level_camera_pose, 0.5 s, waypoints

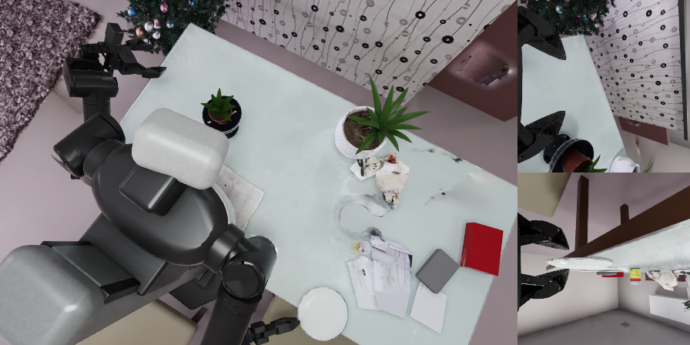R 135 1192 -282, 96 18 23, 17 -98 4, 36. L -350 966 646, 68 59 44, 53 2 -84, 92. Camera 1199, 0 97 22, 100 0 0
R534798179596518523517402504036 L413741411568559544553502416092

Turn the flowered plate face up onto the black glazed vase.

R538798180596518523517402504035
